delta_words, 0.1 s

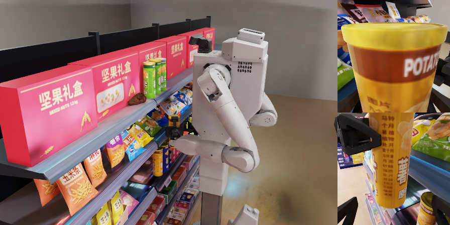R 106 809 1845, -75 1 -66, -66 -1 75, 89. L 36 750 1777, -1 2 100, 100 -1 1, 69. Camera 1139, 0 34 94, 100 0 0

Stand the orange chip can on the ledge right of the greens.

R right 1 down 1 near 1 tipaway 0 L up 3 away 1 tipaway 0 close 6
